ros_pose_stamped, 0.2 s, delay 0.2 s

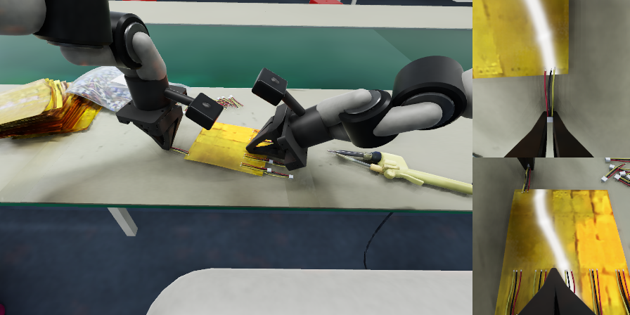R 366 27 14, 21 76 -62, 97 -26 0, 0. L 376 185 15, 0 -1 -100, -95 32 -1, 5. Base. Camera 62 59 302, 70 0 -72, 1 -100 1
right_pose: {position: {x: 0.3662, y: 0.0274, z: 0.0144}, orientation: {x: -0.713, y: -0.548, z: -0.349, w: 0.264}}
right_gripper: {position: 0.0000}
left_pose: {position: {x: 0.3763, y: 0.1853, z: 0.0147}, orientation: {x: 0.582, y: -0.813, z: 0.005, w: 0.001}}
left_gripper: {position: 0.0050}
base: {forward: 0.0000, left: 0.0000, turn_left: 0.000}

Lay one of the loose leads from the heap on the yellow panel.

right_pose: {position: {x: 0.3665, y: 0.0272, z: 0.0145}, orientation: {x: -0.713, y: -0.548, z: -0.349, w: 0.264}}
left_pose: {position: {x: 0.3772, y: 0.1835, z: 0.0145}, orientation: {x: 0.580, y: -0.815, z: 0.003, w: 0.001}}
left_gripper: {position: 0.0000}
base: {forward: -0.0001, left: 0.0000, turn_left: 0.000}
